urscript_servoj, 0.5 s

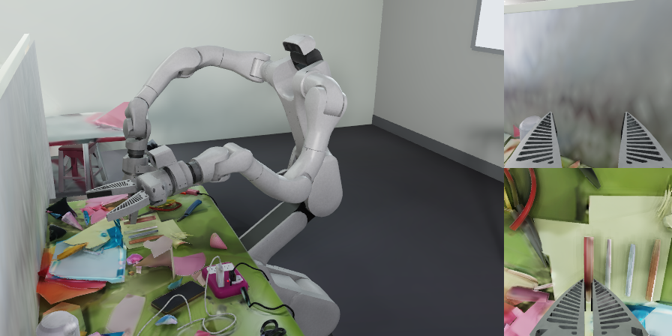R joints 37 -9 -148 -64 -5 38 30, 446 -106 37, 14 1 -99, -2 100 1, 10. L joints 55 2 -14 -116 -3 48 -1, 609 391 329, 98 19 -11, 20 -98 8, 119. Base. Camera 741 1530 821, -40 -85 -34, -91 42 0
servoj([0.6390, -0.1494, -2.5791, -1.1234, -0.0814, 0.6659, 0.5182]) # right
rq_move(233) # right
servoj([0.9626, 0.0304, -0.2501, -2.0319, -0.0578, 0.8310, -0.0101]) # left
rq_move(3) # left
set_base([0.000, 0.000, 0.0000])

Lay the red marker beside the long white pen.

servoj([0.6170, -0.1428, -2.5811, -1.1048, -0.0893, 0.6602, 0.5100]) # right
rq_move(255) # right
